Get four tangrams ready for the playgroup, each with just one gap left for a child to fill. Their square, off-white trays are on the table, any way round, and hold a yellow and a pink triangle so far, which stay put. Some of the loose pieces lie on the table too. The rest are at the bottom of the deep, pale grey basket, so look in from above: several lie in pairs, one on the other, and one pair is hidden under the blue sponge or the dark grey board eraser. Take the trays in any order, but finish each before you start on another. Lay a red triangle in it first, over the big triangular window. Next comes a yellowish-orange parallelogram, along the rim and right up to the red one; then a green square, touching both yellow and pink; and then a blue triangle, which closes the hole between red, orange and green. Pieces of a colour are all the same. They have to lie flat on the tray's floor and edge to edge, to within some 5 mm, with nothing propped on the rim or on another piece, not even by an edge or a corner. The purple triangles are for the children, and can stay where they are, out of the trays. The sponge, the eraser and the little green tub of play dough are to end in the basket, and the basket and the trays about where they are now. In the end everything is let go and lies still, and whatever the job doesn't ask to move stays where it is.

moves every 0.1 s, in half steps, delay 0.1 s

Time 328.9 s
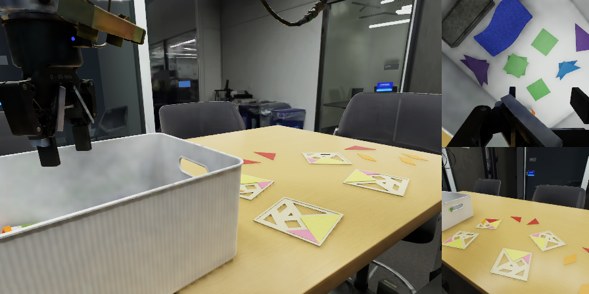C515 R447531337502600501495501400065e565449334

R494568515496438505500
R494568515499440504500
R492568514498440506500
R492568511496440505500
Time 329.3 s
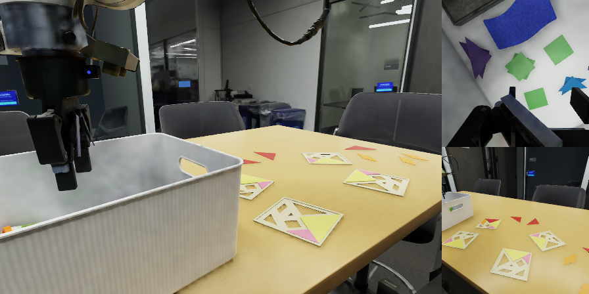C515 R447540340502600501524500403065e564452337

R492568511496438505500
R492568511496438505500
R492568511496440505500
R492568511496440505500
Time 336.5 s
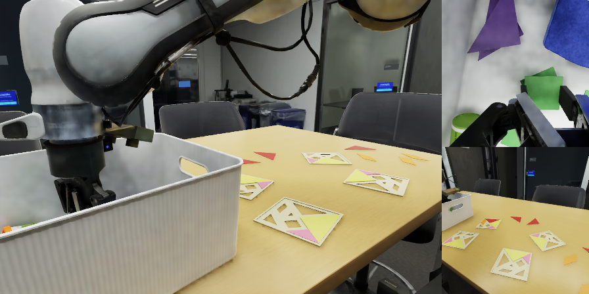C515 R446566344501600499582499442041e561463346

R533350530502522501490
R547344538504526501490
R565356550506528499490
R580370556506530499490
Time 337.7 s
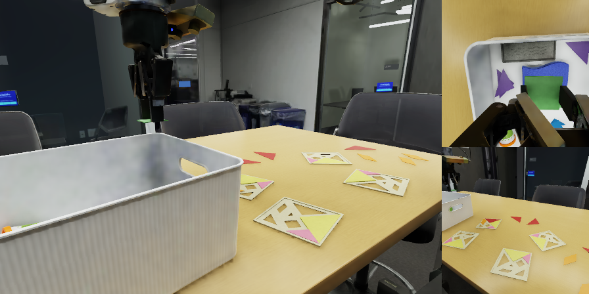C515 R469521367500600497560497420041e586438343

R582504557506518502490
R570504550506514502490
R573510553508514503490
R576516552508514503490
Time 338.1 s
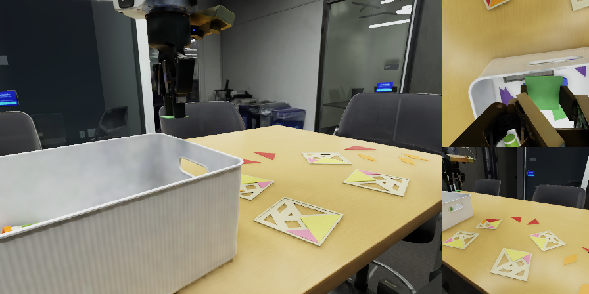C515 R479520374501600496553496415041e592433341

R584522558508516503490
R571520549509512502490
R571524552509514502490
R572530554509516502490
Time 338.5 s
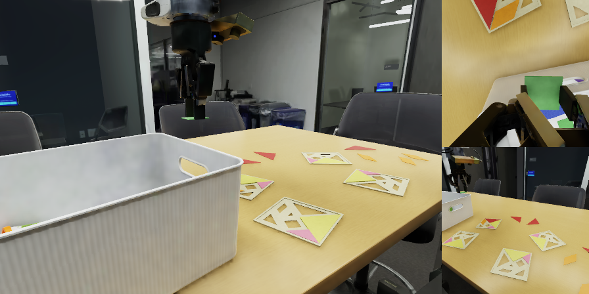C515 R488522381501600496547496412041e596431339

R580538560509516502490
R569532552508512503490
R569538552506514502490
R570542550506516502490
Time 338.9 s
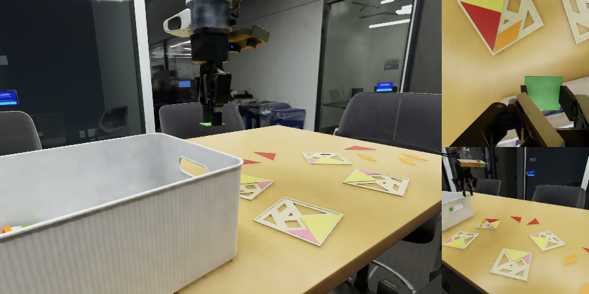C515 R496527388501600497541496409041e599429337

R575550554509516502490
R560542543509514502490
R559548542509514502490
R559554542506514502490
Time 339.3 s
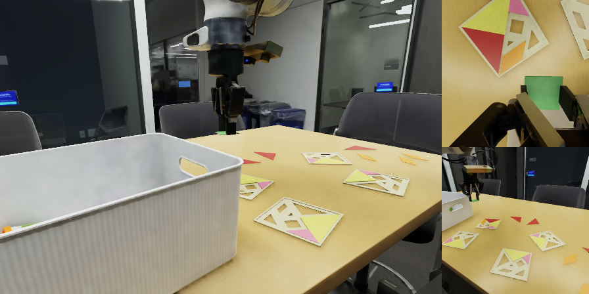C515 R504533394501600497534497406041e601429338

R563564546507518500490
R554554538507516500490
R546564535507516500490
R540574533509518502490
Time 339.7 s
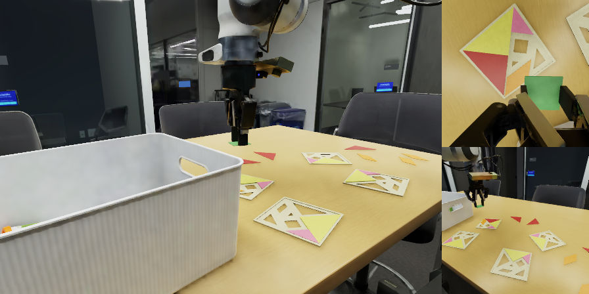C515 R511541399501600496529496404041e602429339

R539588535509520502490
R533576530507516500490
R526578525506512502490
R517574520506508502490
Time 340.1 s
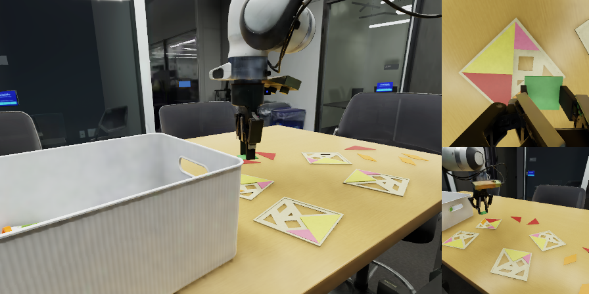C515 R515549402501600497523497403041e602430342

R513572520507506500490
R511568516507504500490
R509560514507504500490
R506550512507504500490
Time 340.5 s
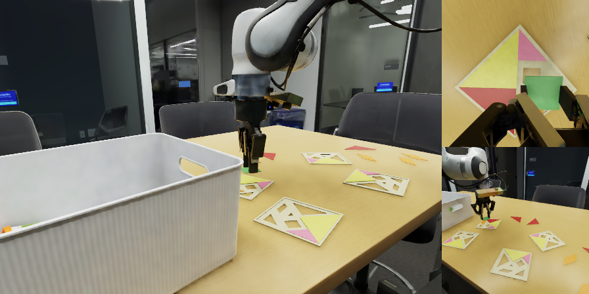C515 R517559404500600497521497402041e602433347

R504540511507504500490
R502534507507504500490
R502532507507504500490
R502532507507504500490
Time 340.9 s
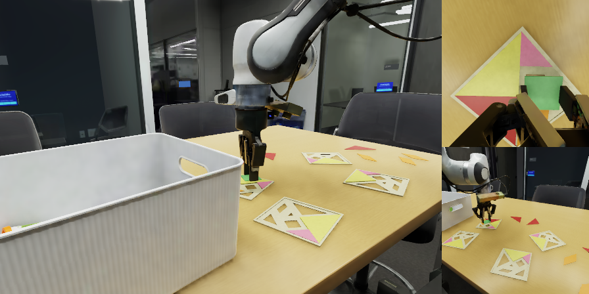C515 R518564404500600497521497402041e601435350

R502532507507504500490
R504532508507504500490e486506502
R504526508506504502490
R502518507506502502490
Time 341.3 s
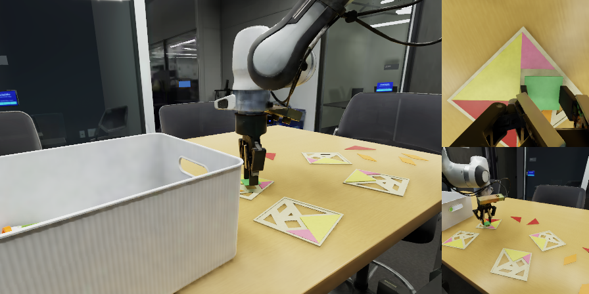C515 R518567404501600497521497402041e600436351

R502512504506502502490
R502510504506502502490
R502510504506502502490
R504510505506504502490
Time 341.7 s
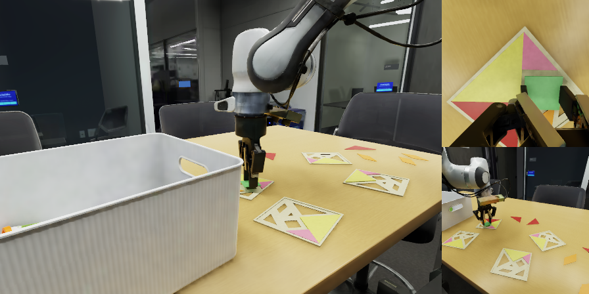C515 R518568404501600497521497402041e599436351

R505508504
R506506502
R504502501
hold
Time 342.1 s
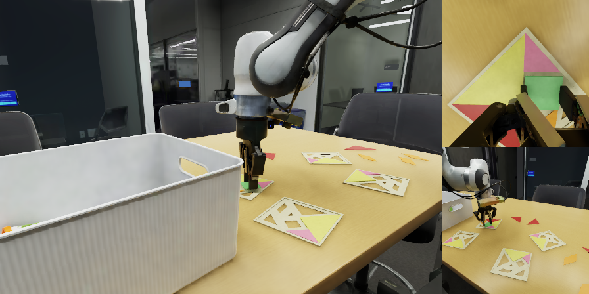C515 R518569405499600499520499402041e599436351

R503496500
R502494501
R502494501
R503494500
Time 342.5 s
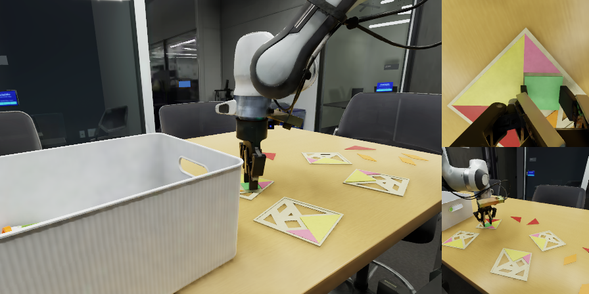C515 R518570405500600500519500402041e599436351

R503496500
R503496500
hold
hold
hold
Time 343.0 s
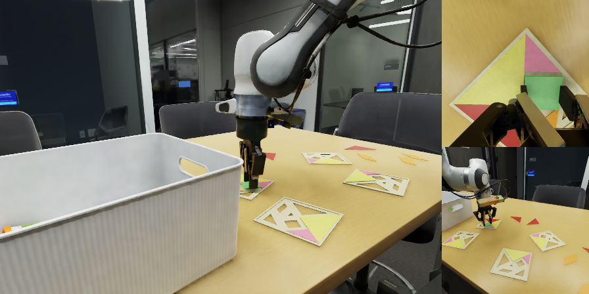C515 R518569405500600500519500402041e599436351

hold
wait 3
R500500500498500499514
R500500500498500499509
R500500500498500499509
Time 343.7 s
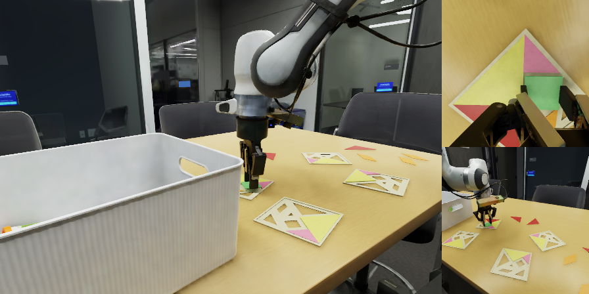C515 R518569405500600500519500402044e599436351

hold
R500500500498500499483
R500500500500500500483
R499500502500500500485
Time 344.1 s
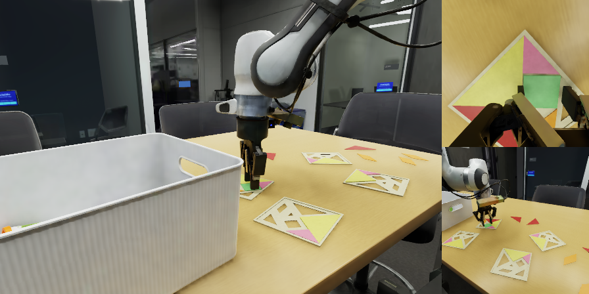C515 R518569405500600500519500402043e599436351

R499500502500500500495
R499486502500500500538
R499472502500500500538
R497442500500500500538
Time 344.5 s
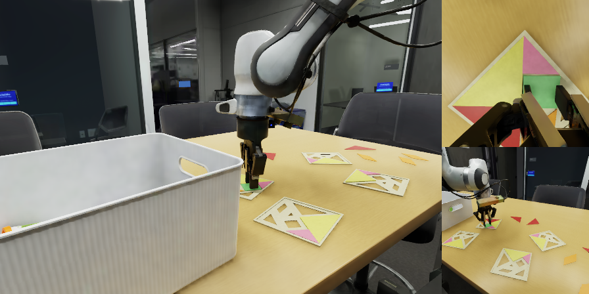C515 R519569405500600500519500402037e599435350

R496416499499500502531
R495428496499498502522
R498452496498496503514
R501480496496496502505
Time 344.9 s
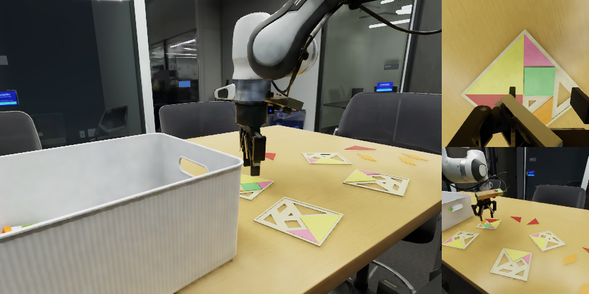C515 R518561405501600501518501402065e600433346

R501498496495496504500
R501504496495496504500
R498504496495496504500
R498504496495496504500
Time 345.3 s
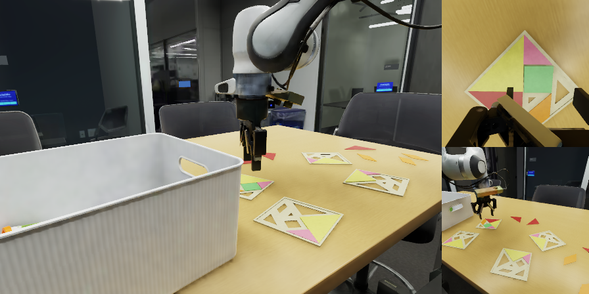C515 R518557406501600502518502402070e601432344

R496506495
R496506495
R497506498
R496504499
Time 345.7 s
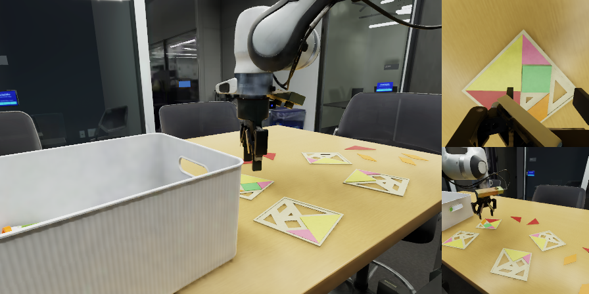C515 R518558405500600500520500402070e602432345

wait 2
R498500503
R498498503
R489474494502484501491
R481450485502468501491
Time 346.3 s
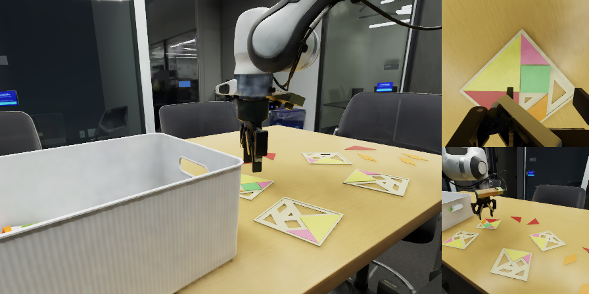C515 R518558404500600499521499402069e602432345

R467414467502454501493
R462386454501448498500
R454372438502446497500
R450370427504446495500
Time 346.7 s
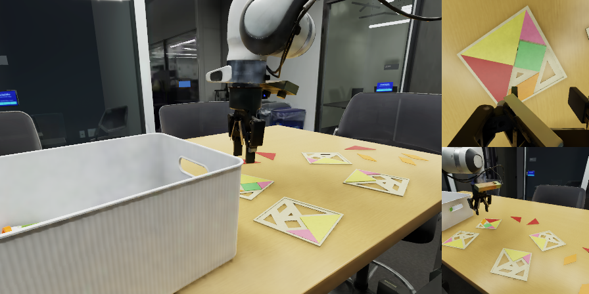C515 R512549400498600498542499409061e602430341

R444384418505446496500
R439400411505446496500
R441424415504450495500
R444444422502456497500
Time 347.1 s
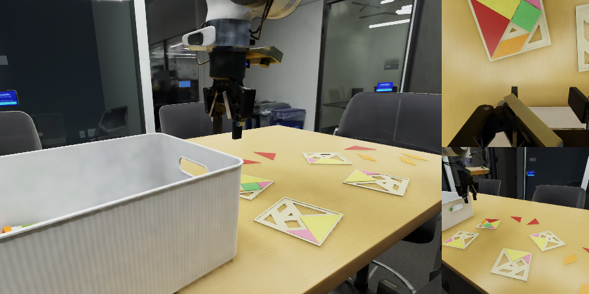C515 R501533387498600499565501424061e602427333

R446456429501460496500
R448468433501462496500
R444474435501464496500
R440482434501464498500
